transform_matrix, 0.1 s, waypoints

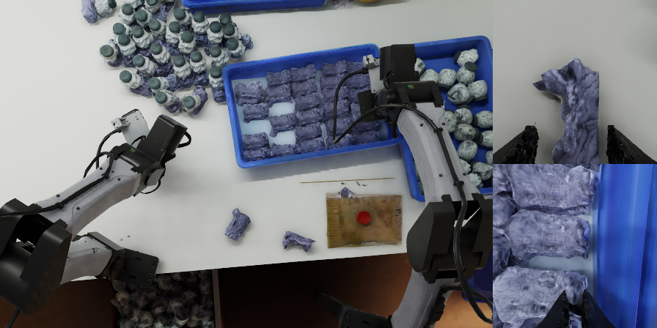R 491 -170 65, 32 -1 -95, 42 -89 15, 11. L 267 315 29, 35 37 -86, 71 -70 -1, 47. Camera 97 30 952, 20 5 -98, 26 -97 0
right matrix: 0.848 0.420 0.325 0.491 0.447 -0.894 -0.011 -0.170 0.286 0.155 -0.946 0.065; gripper: 0.011
left matrix: 0.604 0.714 0.354 0.267 0.609 -0.700 0.372 0.315 0.514 -0.009 -0.858 0.029; gripper: 0.047

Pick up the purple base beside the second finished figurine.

right matrix: 0.846 0.413 0.337 0.492 0.443 -0.897 -0.012 -0.168 0.297 0.159 -0.941 0.065; gripper: 0.000
left matrix: 0.609 0.708 0.359 0.271 0.617 -0.706 0.346 0.311 0.498 0.011 -0.867 0.025; gripper: 0.048
